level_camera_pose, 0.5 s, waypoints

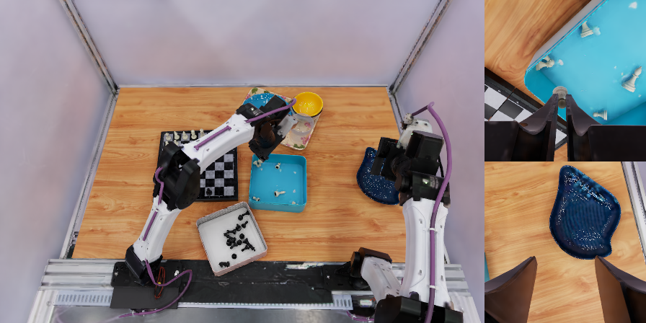R 387 737 417, 20 65 73, 97 0 -26, 60. L 57 860 524, 25 94 25, 68 1 -73, 7. Camera 958, -1 86 51, 100 2 0
R597684354520565573597500474060 L514715381525594525568501427007

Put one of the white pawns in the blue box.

L520729378525594524567501426000
